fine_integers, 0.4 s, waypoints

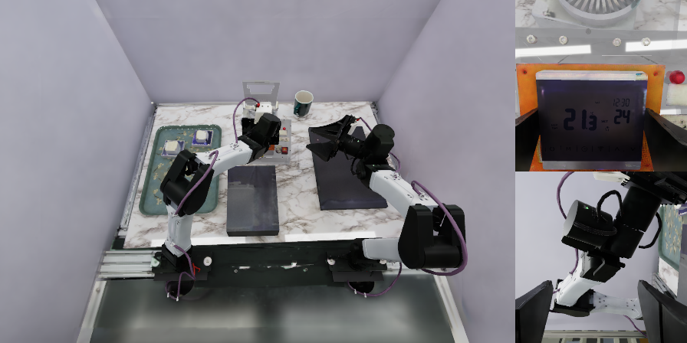R 333 -139 281, 54 84 -1, -2 0 -100, 77. L 474 25 132, 89 -2 -46, -2 -100 0, 88. Camera -111 45 851, 49 -1 -87, -1 -100 0
33257,-13916,28062,-15323,4648,-4350,7654,47424,2548,13170,26695,-275,16255,8800

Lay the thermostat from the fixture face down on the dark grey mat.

33254,-13915,28052,-15324,4651,-4346,7562,47134,2865,12704,27656,-634,15997,8570
